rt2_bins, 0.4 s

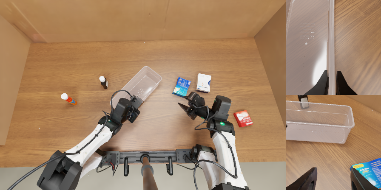R 263 -181 168, 60 64 -48, 76 -65 7, 43. L 259 57 83, 49 -45 -75, -68 -73 -1, 9. Camera 52 27 912, 32 -1 -95, -3 -100 0

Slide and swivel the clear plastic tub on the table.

0 139 133 118 120 154 179 143 118 140 129 126 128 77 250
